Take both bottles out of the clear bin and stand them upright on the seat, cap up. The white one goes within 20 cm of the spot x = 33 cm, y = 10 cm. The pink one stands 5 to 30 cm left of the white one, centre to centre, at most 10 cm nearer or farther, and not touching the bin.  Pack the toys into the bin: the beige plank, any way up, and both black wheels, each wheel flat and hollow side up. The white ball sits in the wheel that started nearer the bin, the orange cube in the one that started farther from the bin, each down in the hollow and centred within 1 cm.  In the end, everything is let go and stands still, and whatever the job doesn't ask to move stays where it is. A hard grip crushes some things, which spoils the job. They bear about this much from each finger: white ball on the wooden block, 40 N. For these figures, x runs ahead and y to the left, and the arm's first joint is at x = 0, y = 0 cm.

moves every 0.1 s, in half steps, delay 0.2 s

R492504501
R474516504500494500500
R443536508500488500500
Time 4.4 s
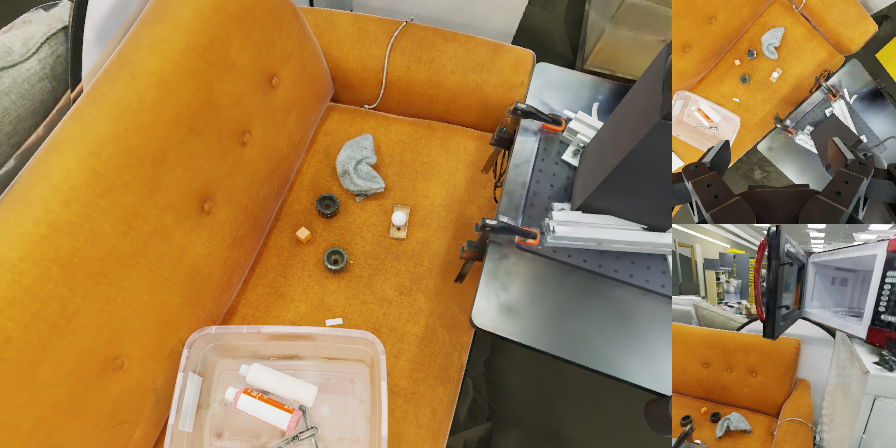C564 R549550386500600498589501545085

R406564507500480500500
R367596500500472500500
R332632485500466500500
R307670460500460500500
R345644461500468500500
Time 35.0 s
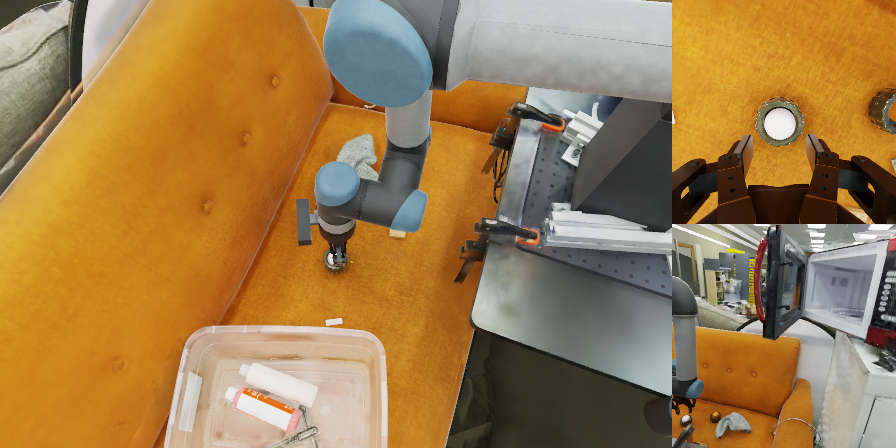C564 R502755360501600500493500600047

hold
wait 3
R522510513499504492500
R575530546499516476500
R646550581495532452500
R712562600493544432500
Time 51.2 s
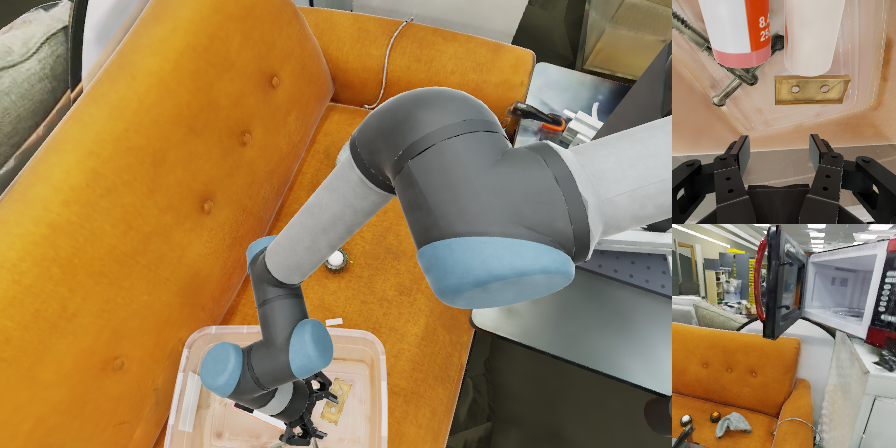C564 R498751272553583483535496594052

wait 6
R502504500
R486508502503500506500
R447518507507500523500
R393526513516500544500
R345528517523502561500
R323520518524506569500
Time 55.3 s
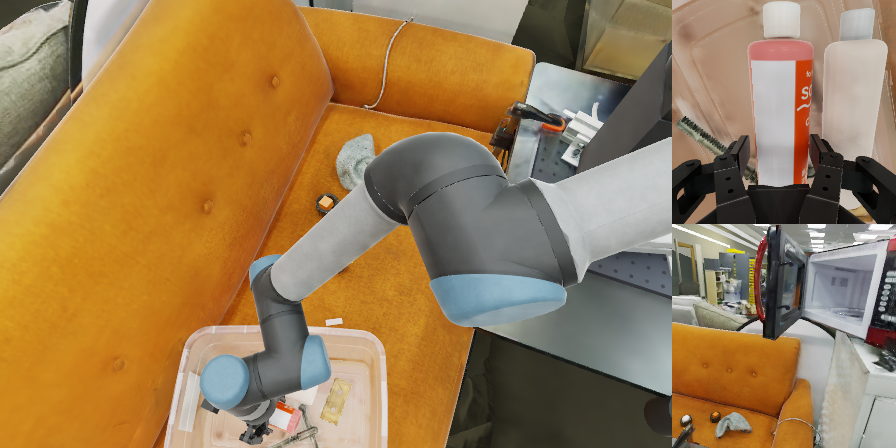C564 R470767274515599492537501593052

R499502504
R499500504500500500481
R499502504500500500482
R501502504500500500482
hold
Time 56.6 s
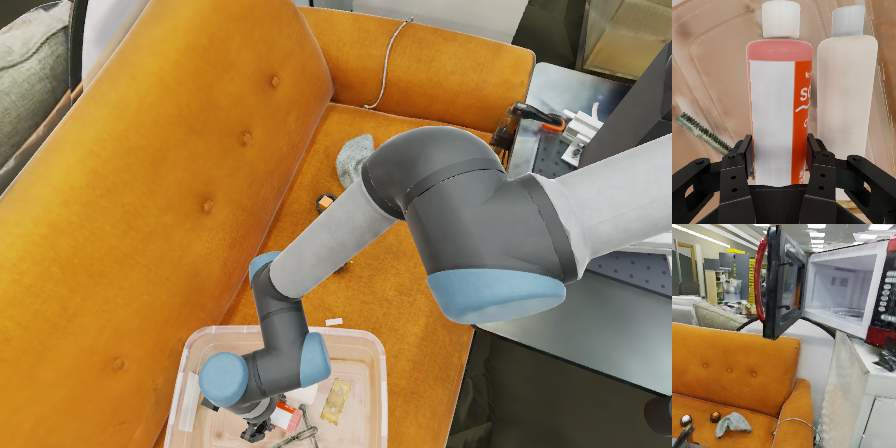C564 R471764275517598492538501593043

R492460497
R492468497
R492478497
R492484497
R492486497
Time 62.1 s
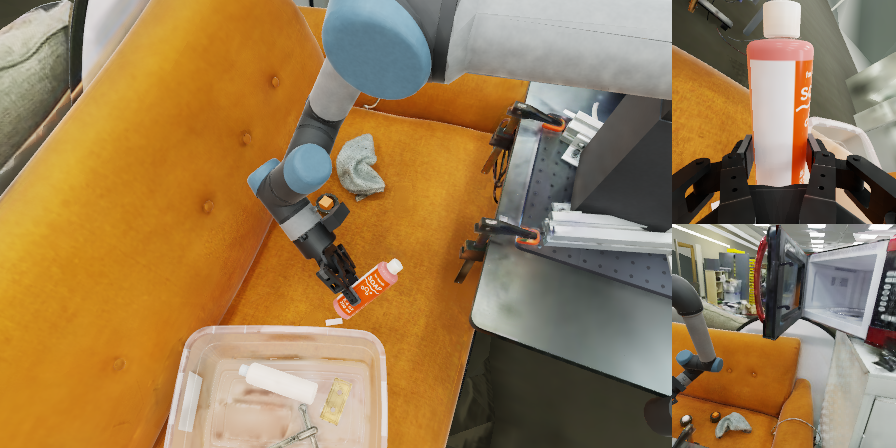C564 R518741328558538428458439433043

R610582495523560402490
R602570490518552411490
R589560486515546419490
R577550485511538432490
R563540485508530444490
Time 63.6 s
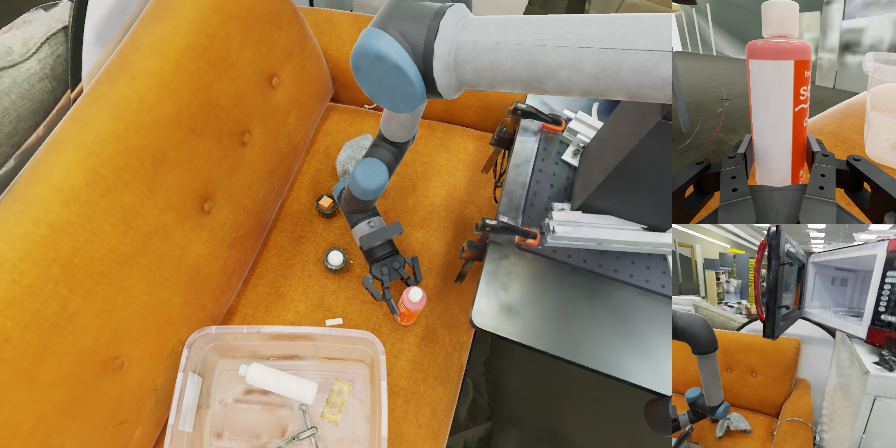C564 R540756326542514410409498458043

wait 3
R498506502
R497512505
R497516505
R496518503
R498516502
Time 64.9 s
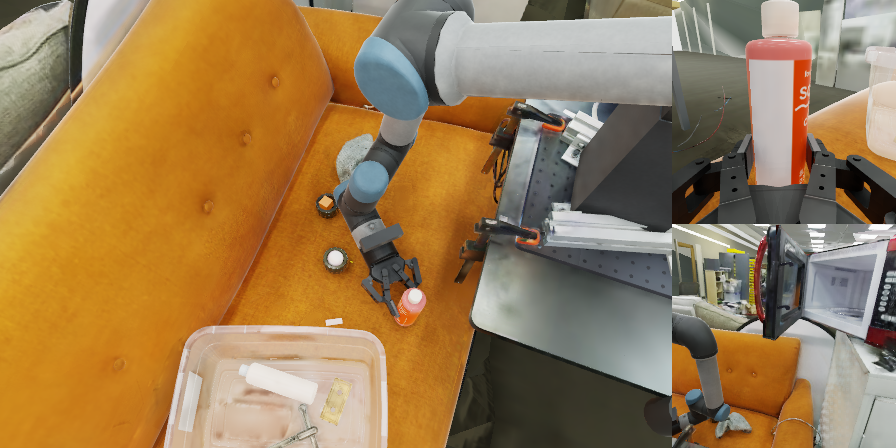C564 R540759326542514410409498458043

R498500502500500500537
R498500500500500500537
R500500500500500500531
R500500500500500500516
R499494504
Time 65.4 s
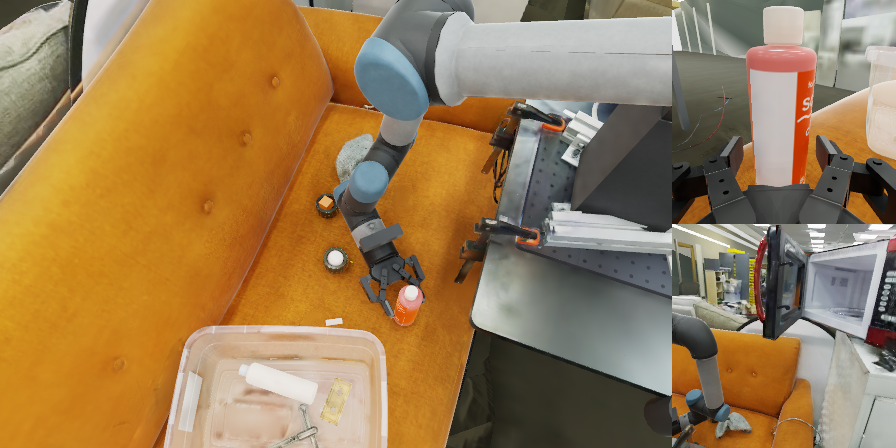C564 R540759326542514410409498458079

R495488511
R494482515
R491478519
R487474522
R485472522
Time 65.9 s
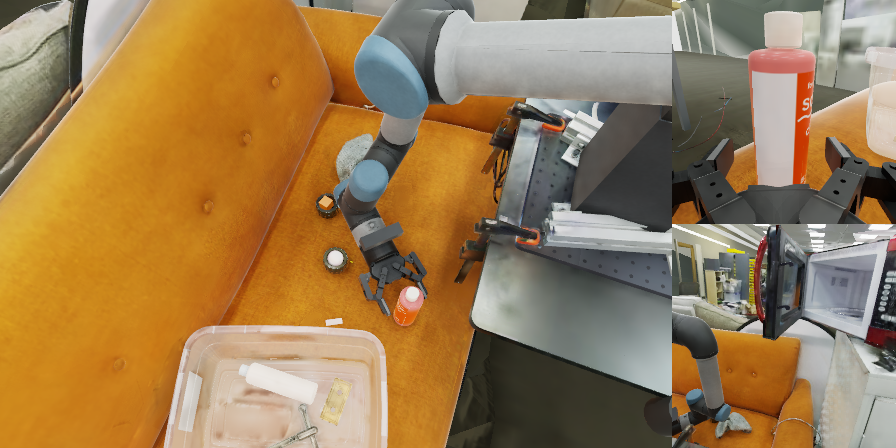C564 R540758328542514410409498458080

R485472524
R485472524
R485472524
R485470524
R485470524
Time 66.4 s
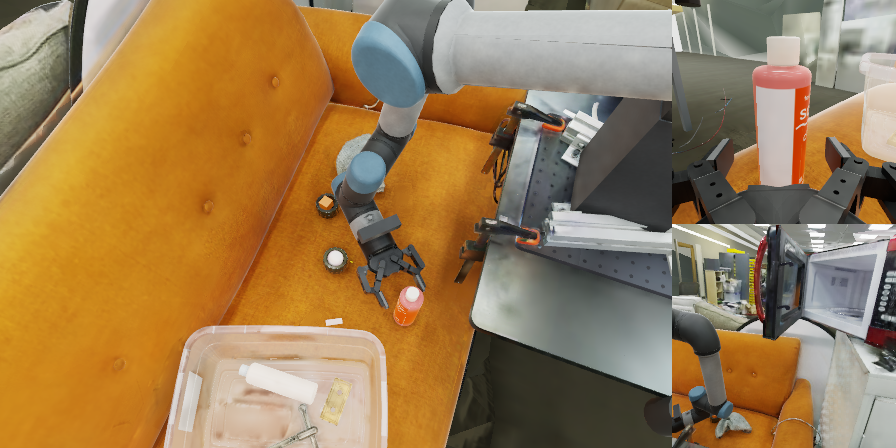C564 R538754331542514410409498458080

R485470524
R489476520
R490482514
R493488509
R493492505
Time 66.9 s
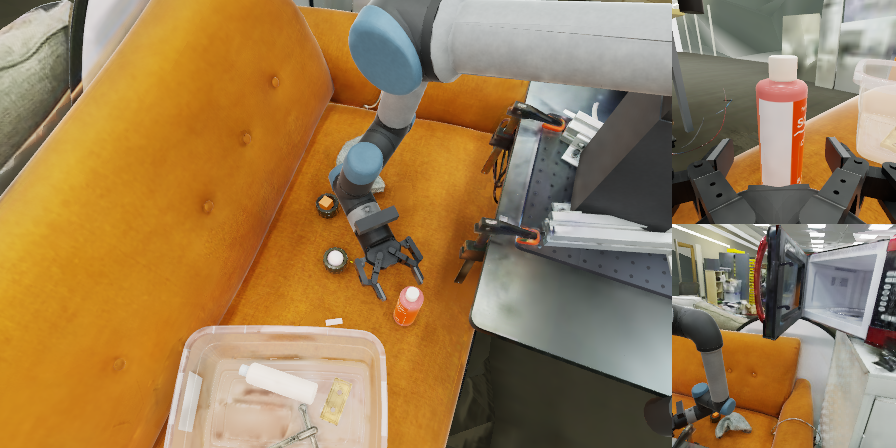C564 R537751333542514410409498458080

R495494505
R494494503
R496496503
R496496503
hold
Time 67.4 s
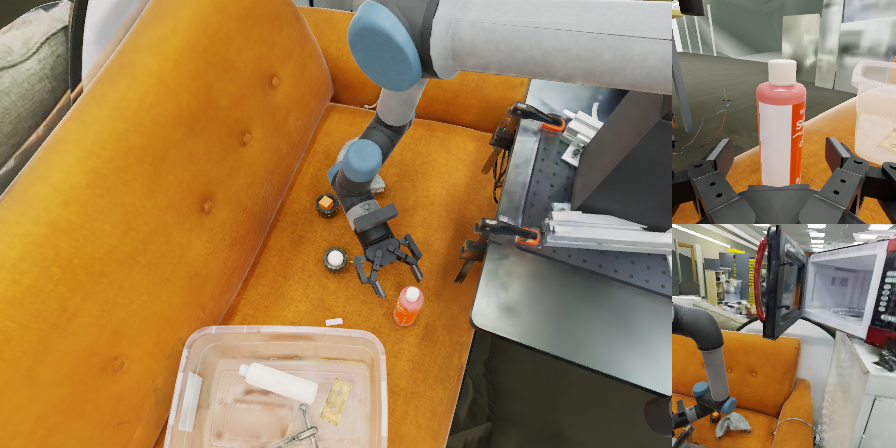C564 R537750334542514410409498458080

hold
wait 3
R501504504501496506500
R496512515503490520500
R490522534506478544500
R478532560509464567500
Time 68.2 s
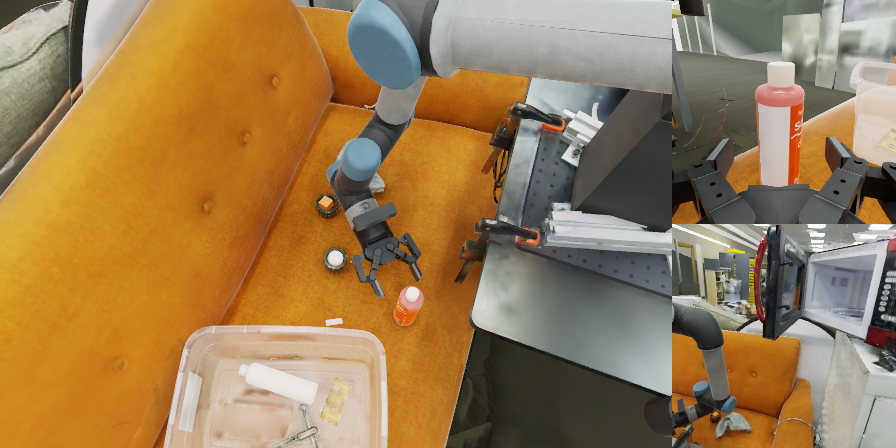C564 R536750335543516411410495456080

R463540586513448591500
R445546611517432609500
R426544633520418618500
R406536650523408620500
R389522661526404616500
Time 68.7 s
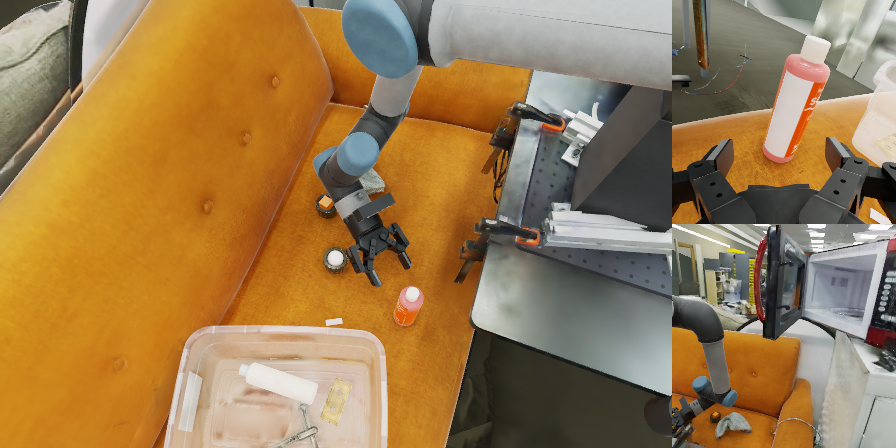C564 R530757348551544426436462433080

R379506662529404605500
R380492652531410591500
R393482630528422573500
R415480599523440553500
R442484563515462534500
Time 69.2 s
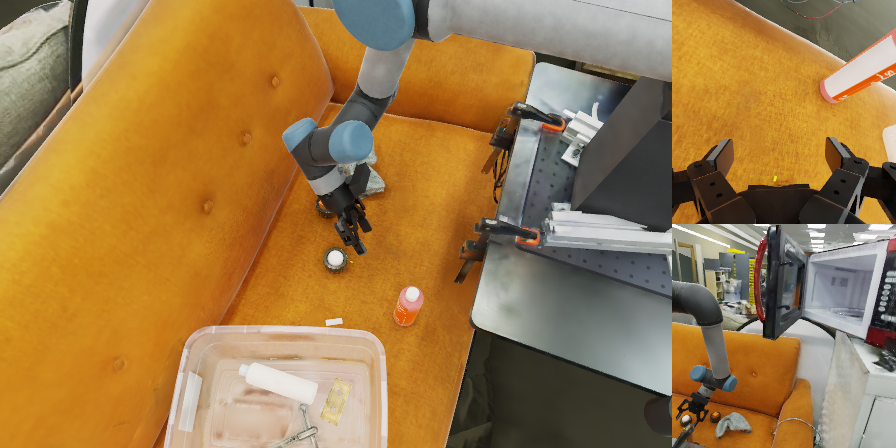C564 R514758371545579459497455411080

R464490535509478519500
R482494517505488509500
R491498505503494504500
R496498501
hold
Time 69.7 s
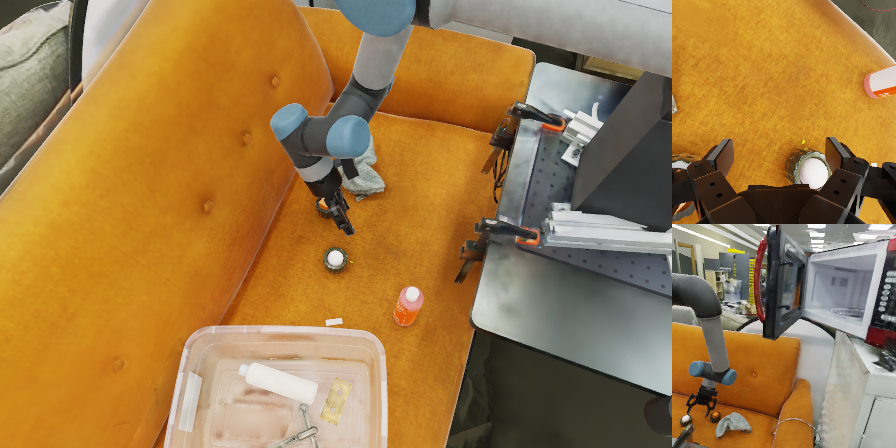C564 R509756378541586468514460409080

hold
R493506507503494506500
R480520531510478517500
R462536564520458531500
R446546594530440542500
R437546614539428547500
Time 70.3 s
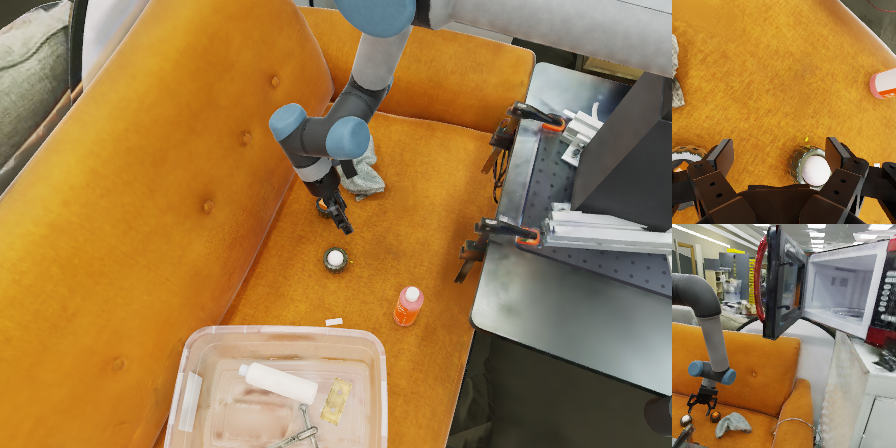C564 R506757380539588473520463409080

R437538616542428545500
R449526598537440535500
R467516567528458524500
R481510539516474514500
R495508519509486507500
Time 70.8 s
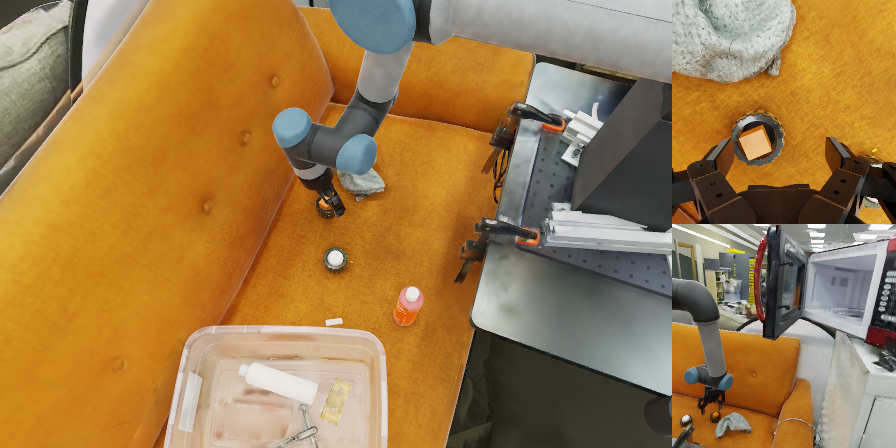C564 R497762396522598502556489418080

R501508508504494501500
R504508501
R506508499
R506508497
R506506497
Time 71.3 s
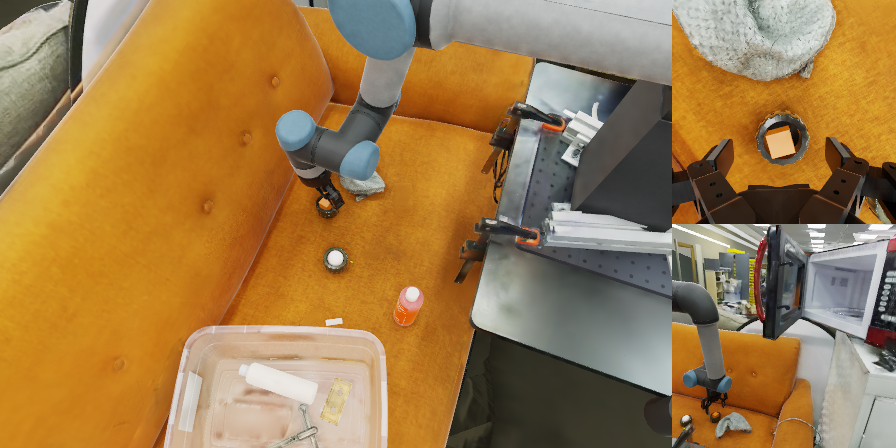C564 R496762398519598507561494421080

R504504497
hold
hold
hold
hold
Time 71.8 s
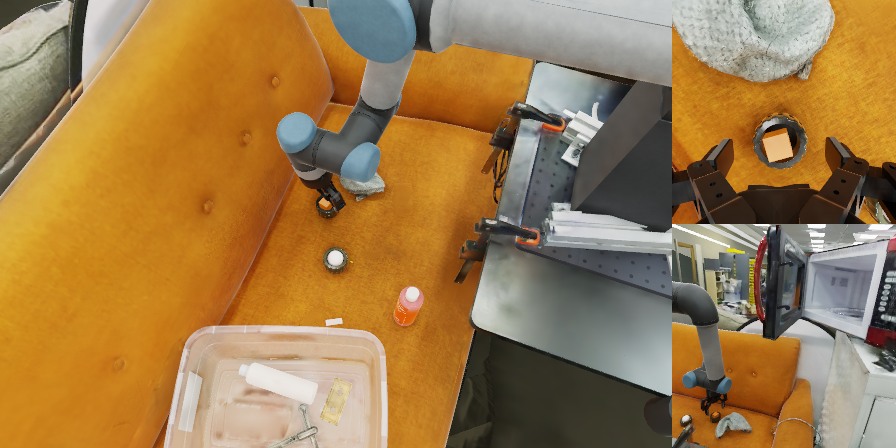C564 R496764398519598507561494421080

hold
R498506500
R498514498
R498522498
R500528498
R502532498
R502532498
R502534498
R502534498
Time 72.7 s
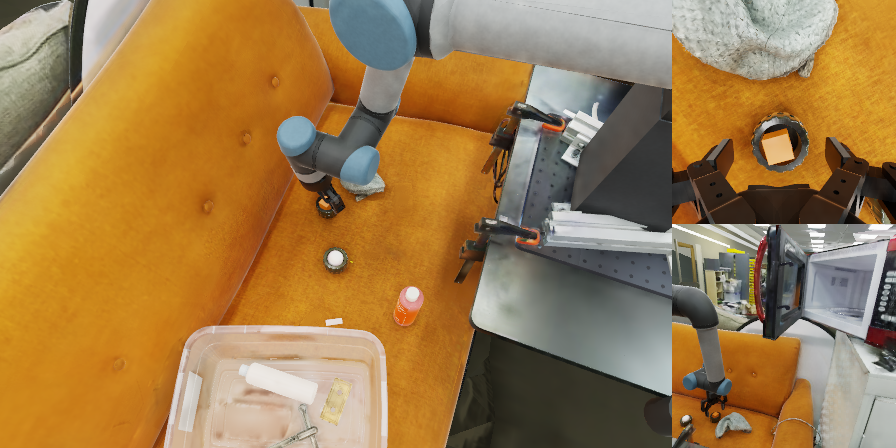C564 R496767398519598507561494421080

R502534498
R502534498
R502530498
R502526498
R502518498
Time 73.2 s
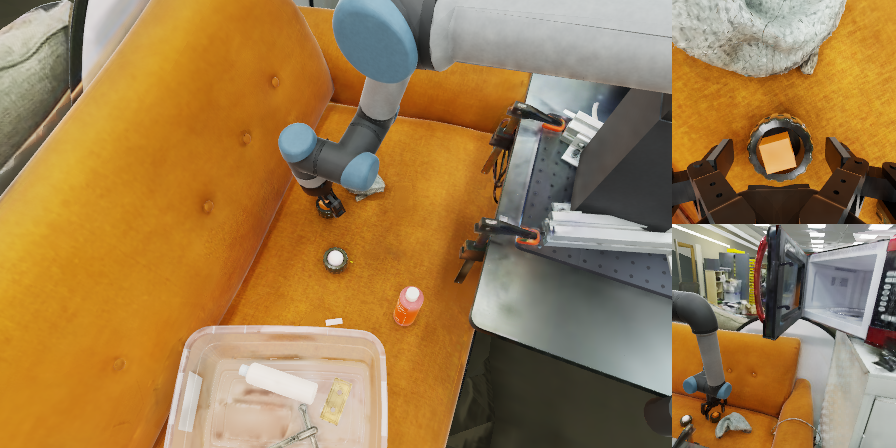C564 R496772398519598507561494421080

R502514498
R502508498498500500460
R502506500498500500460
R502504500498500500460
hold
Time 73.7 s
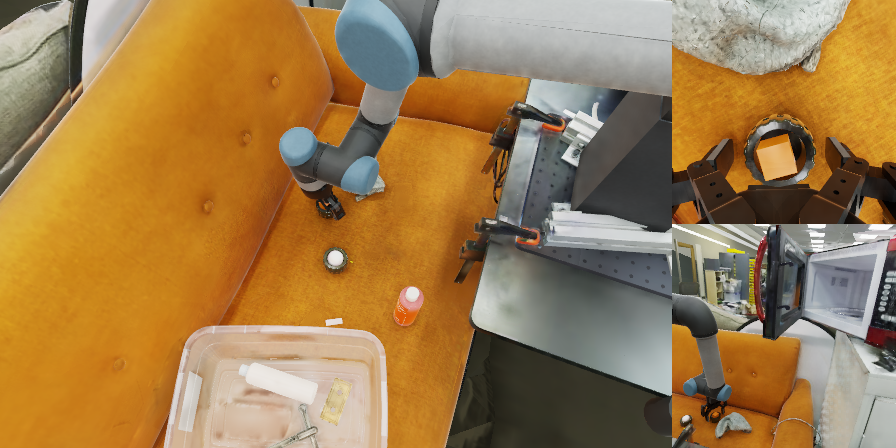C564 R496774397519598507561493421080

R500502502500500500468
R500498502500500500480
R502494502500500500480
R500494502500500500480
R502486502
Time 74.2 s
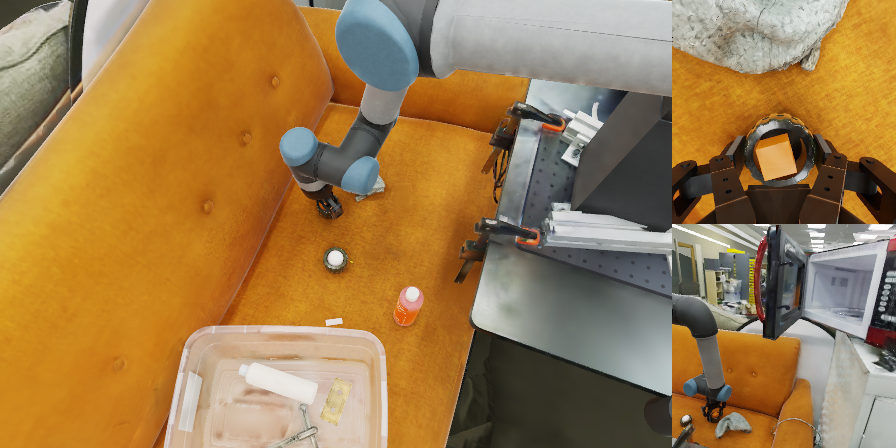C564 R497774397519598506561493421057

R500476502
R498468502
R497460505
R495456505
R495454505
R495454505
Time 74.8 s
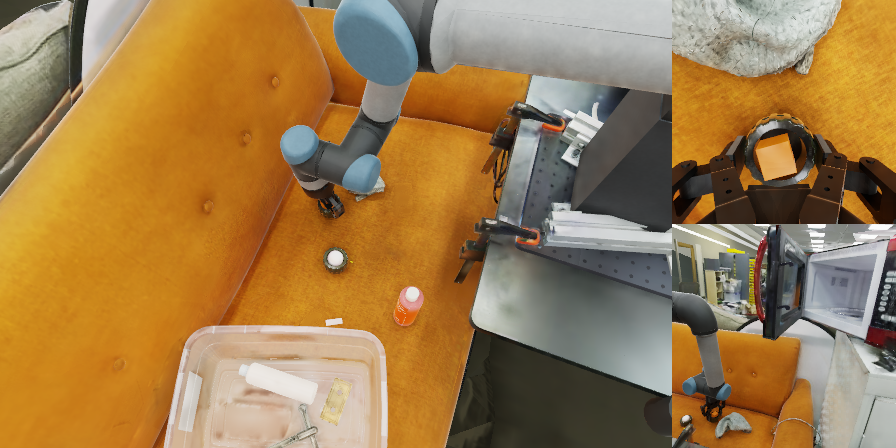C564 R498771397519598506561493421057

R495454505
R493462505
R493472505
R493480505
R493486505
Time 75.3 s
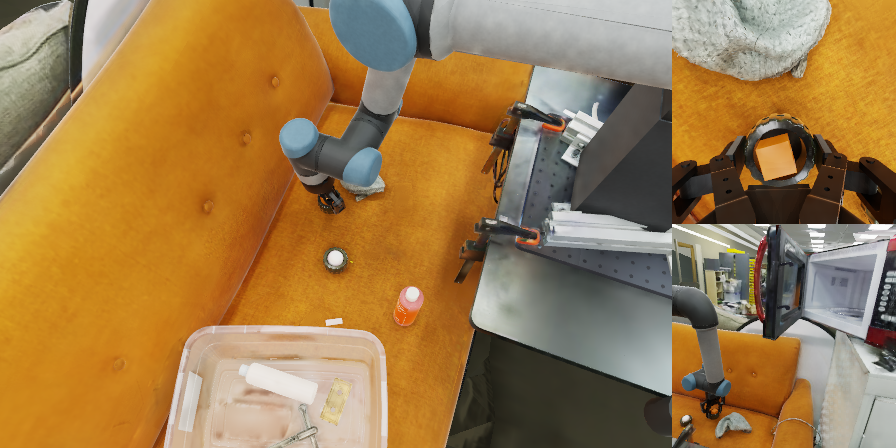C564 R498766396520598506561493421057

R495490505
R495492505
R497494505
R499498504
R498500502
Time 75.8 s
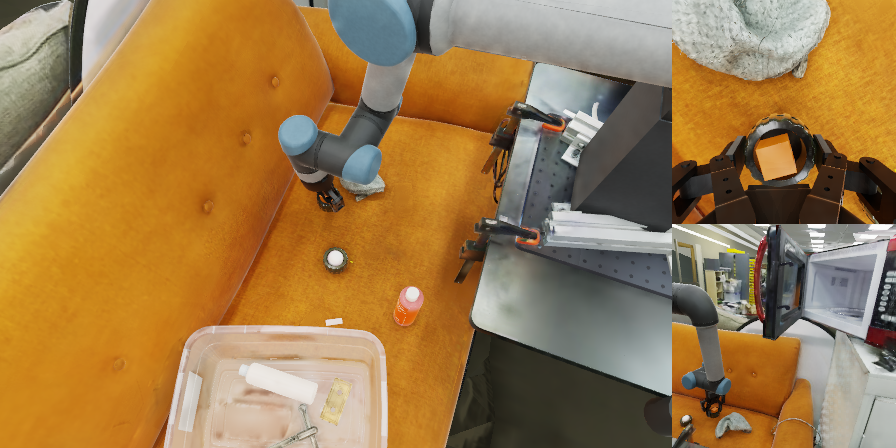C564 R497764397519598506561493421057

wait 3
R486496486500492500490
R448480447498472502490
R397454381496444503490
R343424302493412505490
R362430319495422505490
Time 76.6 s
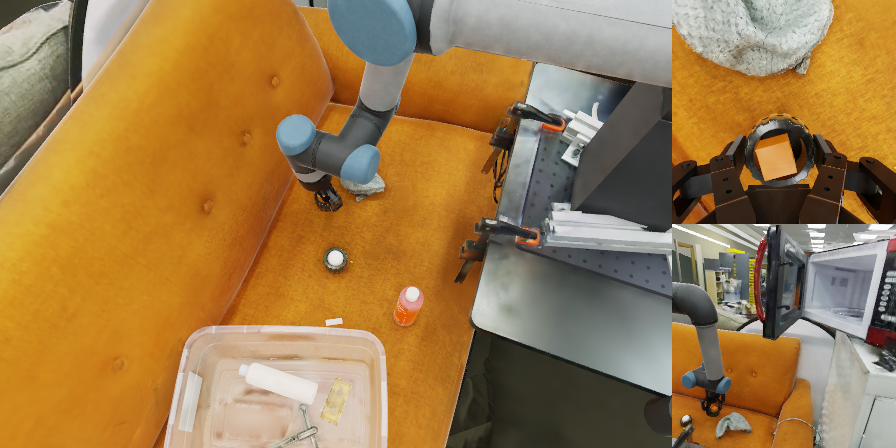C564 R491762392518598507569493428057

R341408253493402505490
R384428306495424505490
R373406239493406505490
R407426295494428503490
R405406233492410503490
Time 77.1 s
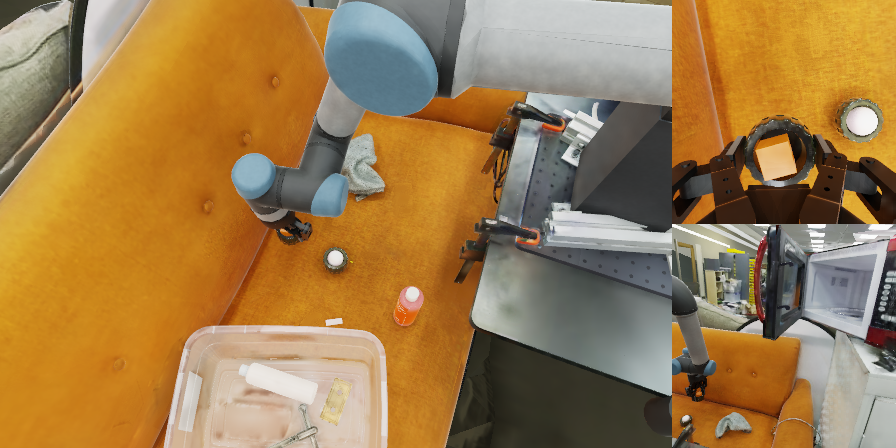C564 R472751364512599511592493461056

R433426289494432503490
R439412246494420503490
R459432304496440503490
R467426289496436503490
R477436319496446503490
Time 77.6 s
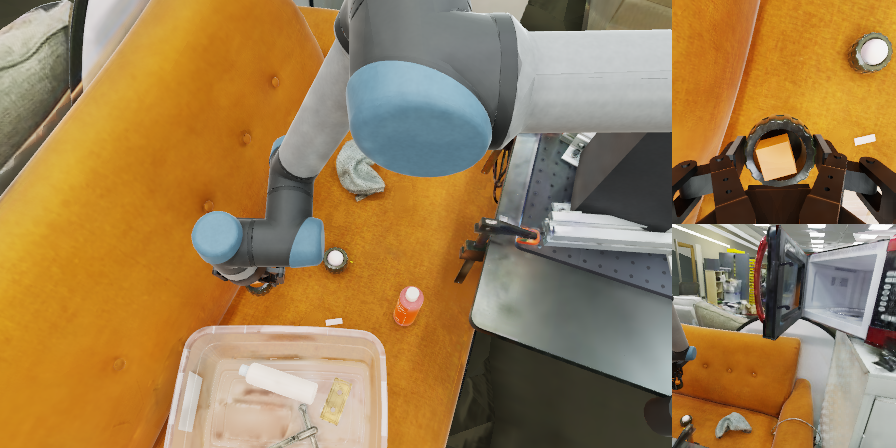C564 R460739330506599511600494500056

R485452365498460502490
R491468408498474502490
R495482448498486502490
R498490472500492500490
R498494484
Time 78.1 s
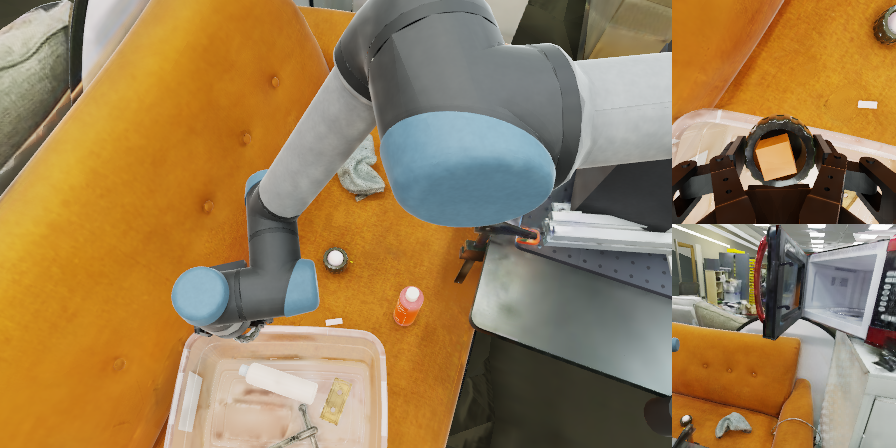C564 R458732309503599511597495522056

R499494490
R499496492
R499498496
hold
hold
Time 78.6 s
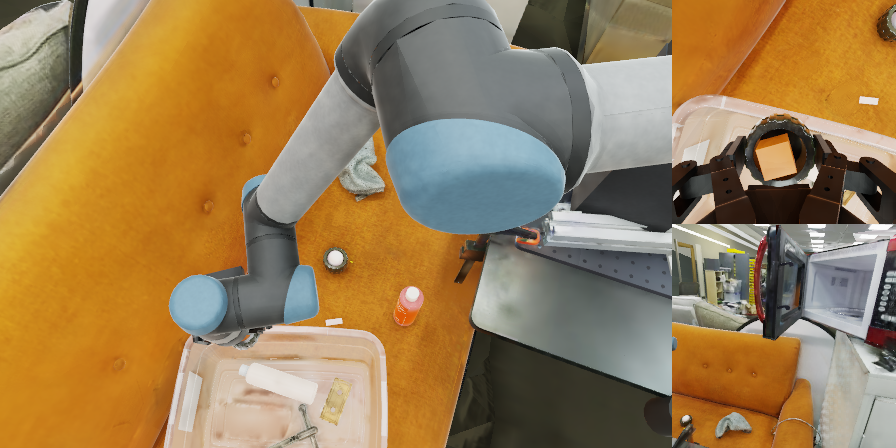C564 R457732307503599511597495524056

hold
R497510494498496500490
R492532471498480502490
R487566437496458503490
R488606399496434503490
R496640365496412503490
R511662343496396503490
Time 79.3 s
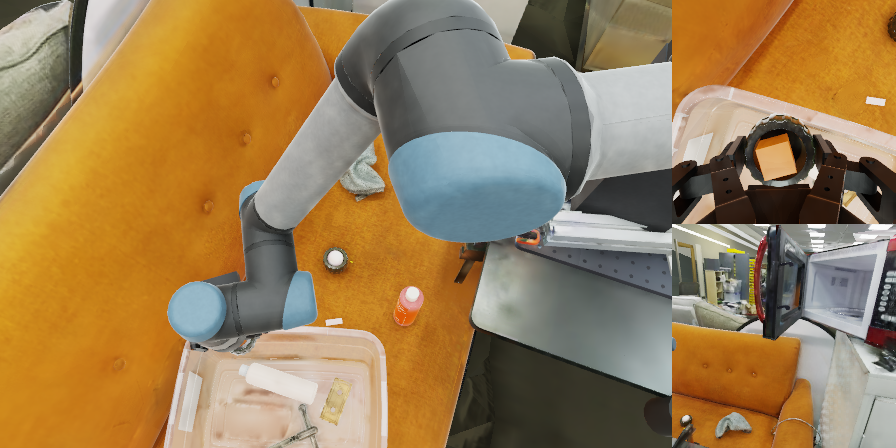C564 R455737300499599510592497538056

R528670335498388502490
R545664342499390504490
R554644363501402504490
R552612396500424502490
R543578433500450502490
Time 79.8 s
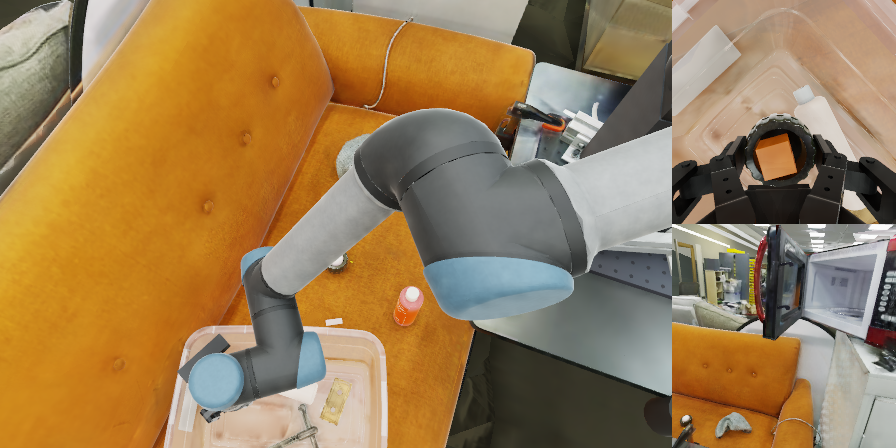C564 R456757279493600507563499578056

R531550463500470500490
R522532483500484498490
R517522494500492498490
R514516498
R512514502
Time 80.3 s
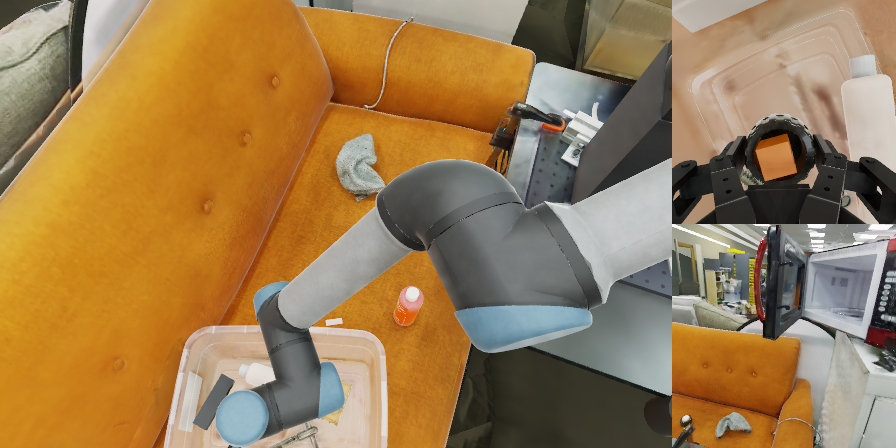C564 R460765270490599505545500589056

R512512502
R508510503
R504506501
hold
hold
